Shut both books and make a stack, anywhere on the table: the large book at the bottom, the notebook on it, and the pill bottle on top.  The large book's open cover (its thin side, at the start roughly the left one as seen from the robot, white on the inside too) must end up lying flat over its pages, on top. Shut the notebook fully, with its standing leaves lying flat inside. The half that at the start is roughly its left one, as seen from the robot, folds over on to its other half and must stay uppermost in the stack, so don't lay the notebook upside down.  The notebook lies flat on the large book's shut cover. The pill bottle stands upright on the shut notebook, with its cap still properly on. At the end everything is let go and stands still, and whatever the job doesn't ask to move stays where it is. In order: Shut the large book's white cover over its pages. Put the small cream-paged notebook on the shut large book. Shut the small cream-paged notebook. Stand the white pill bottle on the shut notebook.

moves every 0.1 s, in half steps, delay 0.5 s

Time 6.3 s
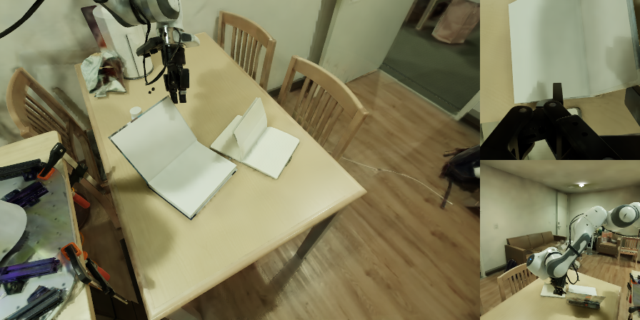C552 R450635413506579439434549557058e414512359

R507532342573486535500
R520548367569488532500
R529566396555490529500
R536580424545490528500
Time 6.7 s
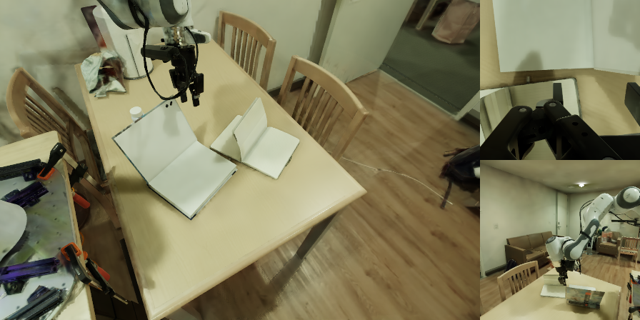C552 R462631402500597475424517563058e421493338

R534592455536490525500
R536598481531492521500
R533594496526492517500
R532586505523492514500
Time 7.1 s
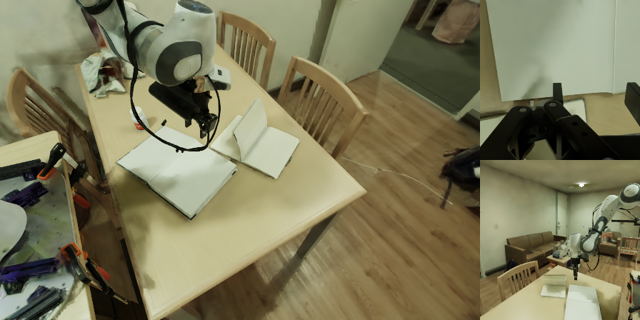C552 R467637379484599503423485563058e428488315

R535570503518490508500
R541554497513490504500
R543530491508492501500e516542495
R544510488507492498500e507522498
